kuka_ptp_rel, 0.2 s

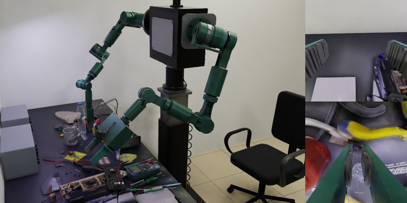R joints -79 48 47 -71 45 55 -139, 372 -459 24, 4 0 -100, 13 99 0, 12. L joints 72 83 -88 -103 6 73 -16, 567 451 343, 76 -1 -65, -3 -100 -1, 80. Torso joints 161. Base. Camera 773 1423 900, -39 -85 -34, -91 42 0

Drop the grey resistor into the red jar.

R: PTP_REL {A1 -1.52, A2 -2.85, A3 -0.70, A4 -7.47, A5 -3.34, A6 0.58, A7 5.78}
R: GRIP(0.0)
